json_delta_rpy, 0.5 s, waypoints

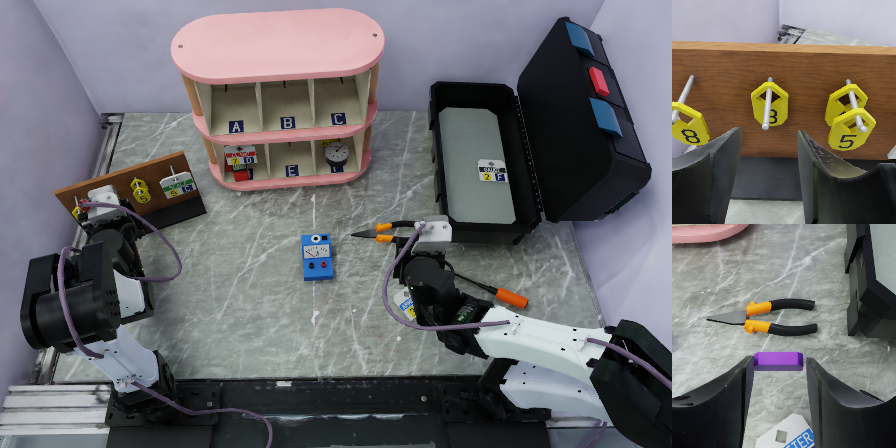R 272 -160 124, 96 2 -27, 3 -100 1, 36. L 366 438 124, 91 41 -1, 41 -91 0, 39. Camera -185 13 961, 52 -3 -85, -2 -100 2

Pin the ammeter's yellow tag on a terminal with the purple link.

{"right": {"grip": 0.00}, "left": {"position": {"x": 22.1, "y": 9.8, "z": -2.7}, "rotation": {"roll": -0.5, "pitch": 0.0, "yaw": 0.0}, "grip": 0.47}}
